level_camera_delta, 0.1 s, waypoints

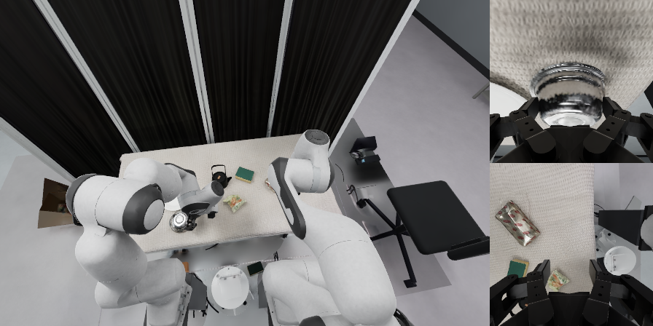R 196 819 419, -5 100 2, 0 2 -100, 51. L -271 1096 380, -55 83 -11, 18 0 -98, 83. Camera 1133, 2 84 55, 100 -2 0

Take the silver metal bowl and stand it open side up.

R470520530489491523485 L510460490503502485477
